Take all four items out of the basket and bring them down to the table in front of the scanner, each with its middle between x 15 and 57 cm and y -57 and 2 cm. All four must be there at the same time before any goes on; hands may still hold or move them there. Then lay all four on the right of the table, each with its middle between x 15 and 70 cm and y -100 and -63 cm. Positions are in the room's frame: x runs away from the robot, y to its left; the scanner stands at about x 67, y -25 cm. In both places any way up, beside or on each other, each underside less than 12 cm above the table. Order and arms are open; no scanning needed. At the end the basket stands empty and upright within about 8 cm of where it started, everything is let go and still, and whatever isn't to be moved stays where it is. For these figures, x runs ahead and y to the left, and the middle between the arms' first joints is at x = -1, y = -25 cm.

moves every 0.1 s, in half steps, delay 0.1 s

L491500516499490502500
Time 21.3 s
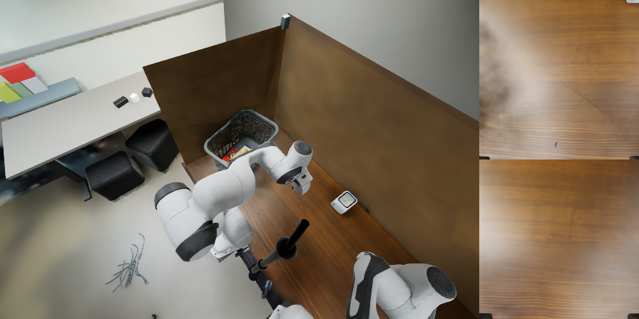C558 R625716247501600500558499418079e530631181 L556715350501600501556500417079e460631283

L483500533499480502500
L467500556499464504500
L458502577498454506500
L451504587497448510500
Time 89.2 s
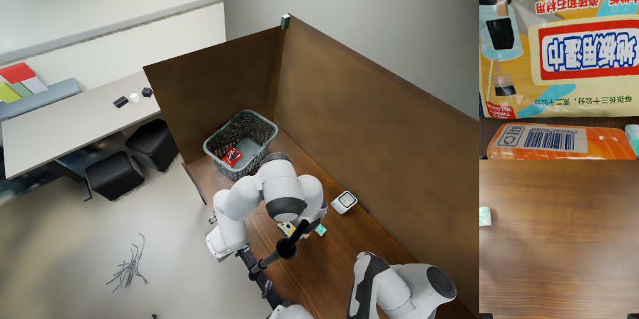C558 R625716247501600500558499418079e530631181 L592782303505598479576510564064e530637310

L507532464
L507532474
L504526480
L502524483
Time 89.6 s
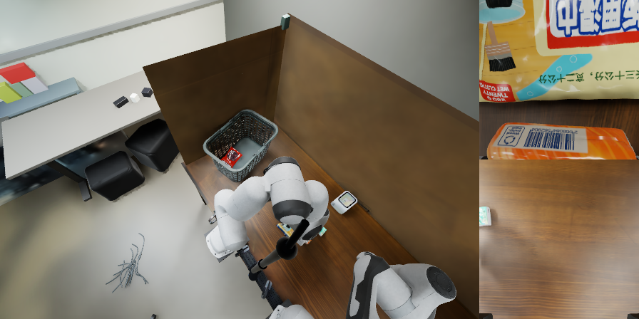C558 R625716247501600500558499418079e530631181 L593788298504598479576511564064e536641309

L500522484
L500518487
L499516489
L499514492
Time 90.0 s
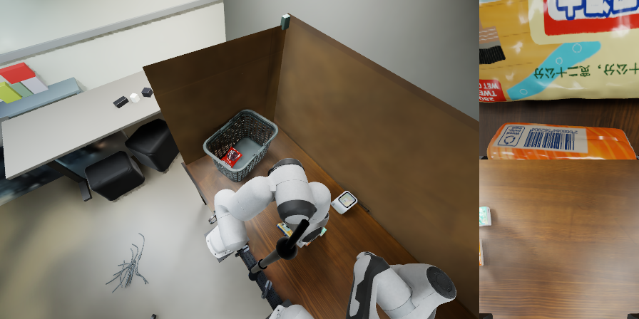C558 R625716247501600500558499418079e530631181 L594792297504598479576511564063e540645310

L499512492
L499512492
L498510493
L498504493
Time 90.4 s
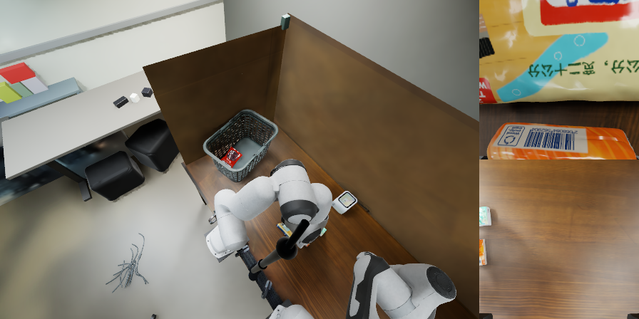C558 R625716247501600500558499418079e530631181 L594795296504598479576511565063e542647311

L497500495
L497496495
L495498496
L495498496
L495498496
L495498496
L495498496
L495498496
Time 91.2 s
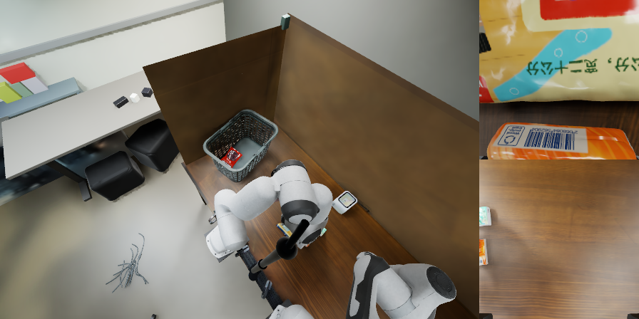C558 R625716247501600500558499418079e530631181 L594795296504598479575511565063e543647311

L495498496
L496498499
L496498499
L496498502
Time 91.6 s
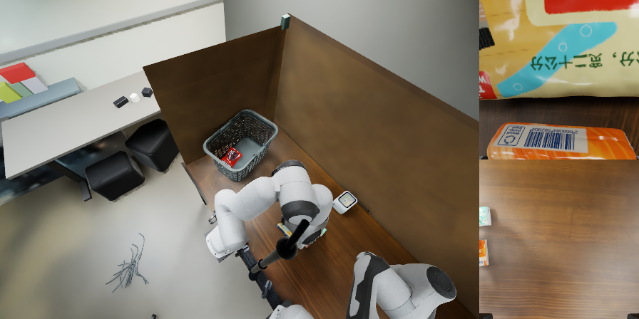C558 R625716247501600500558499418079e530631181 L594795295504598479576511565063e543647310

L496498502
L496498505
L496498505502498501515
L496498505502498501515
L497496503502500501513
L497496500
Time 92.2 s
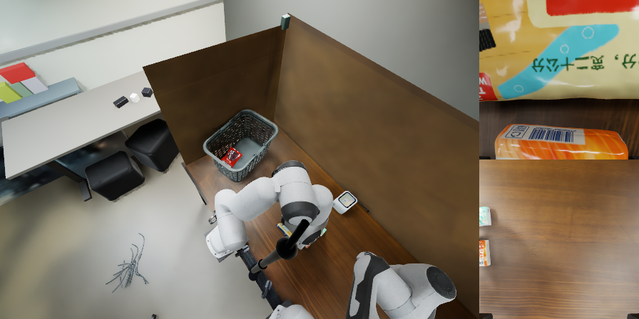C558 R625716247501600500558499418079e530631181 L594795296504598480575511565078e543647310

L498494499
L500494500
L499480502
L499468502
L500454500
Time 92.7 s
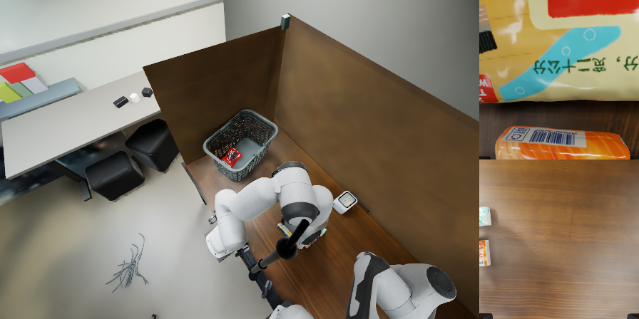C558 R625716247501600500558499418079e530631181 L594795296503598480575511565078e542646309

L500444500
L493424508
L488410516
L478414541502500501500
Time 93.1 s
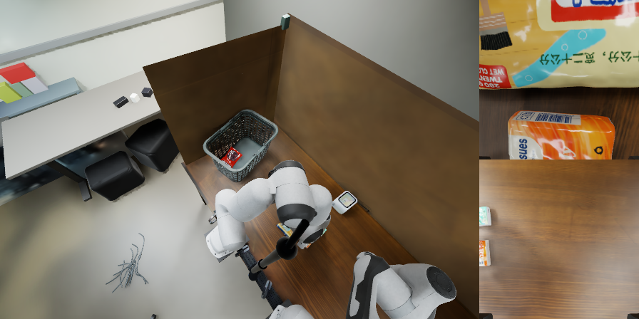C558 R625716247501600500558499418079e530631181 L595788296503598479575512566078e537642307

L468422565502500504500
L461436582
L467456566
L465464568502502504500
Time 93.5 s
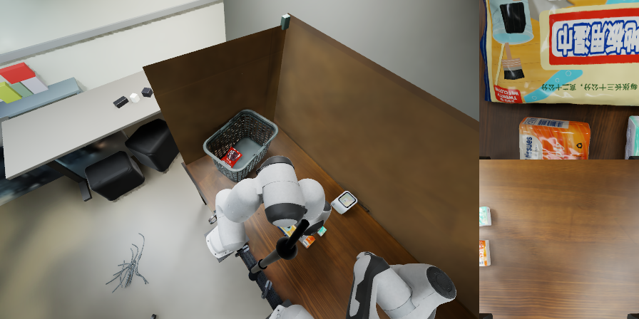C558 R625716247501600500558499418079e530631181 L591778305502598479573513568078e527635307

L464466572500504506500
L462464584500504506500
L470468572500506503500
L466462573500506503500
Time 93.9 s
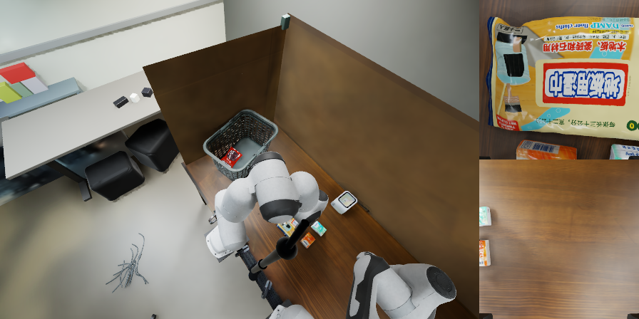C558 R625716247501600500558499418079e530631181 L588775313500598479571515569078e522633309

L461458572500506503500
L458452580502506504500
L464458567500506503500
L461454567500506503500
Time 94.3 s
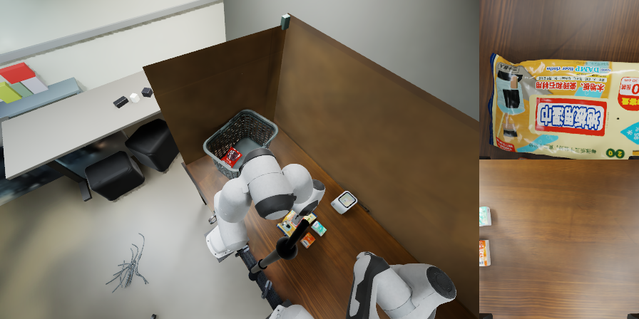C558 R625716247501600500558499418079e530631181 L583770324498598478570517569078e516630310

L455452567500506503500
L450448573502506504500
L458456561502506501500
L446442572503506503500
